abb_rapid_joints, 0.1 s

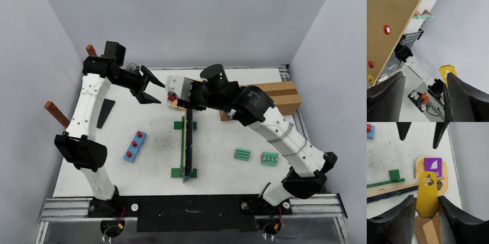R joints 49 89 112 -54 -1 -40, 282 -1 382, 55 67 -50, 80 -24 55, 26. L joints -11 106 120 -80 46 -59, 332 96 329, 15 -75 -64, 53 -49 70, 56. Camera -161 5 959, 51 1 -86, -1 -100 -2
T_ROB_R: MoveAbsJ [49.5,89.1,111.8,-53.8,-0.8,-39.7], vmax, fine, tool0;
T_ROB_R: g_MoveTo 25.8;
T_ROB_L: MoveAbsJ [-11.4,105.6,120.5,-80.2,46.0,-58.5], vmax, fine, tool0;
T_ROB_L: g_MoveTo 55.6;

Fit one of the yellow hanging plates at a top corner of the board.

T_ROB_R: MoveAbsJ [51.2,91.1,102.3,-39.5,5.3,-41.8], vmax, fine, tool0;
T_ROB_R: g_MoveTo 0.0;
T_ROB_L: MoveAbsJ [-8.3,103.4,113.1,-72.7,56.3,-73.6], vmax, fine, tool0;
T_ROB_L: g_MoveTo 55.8;
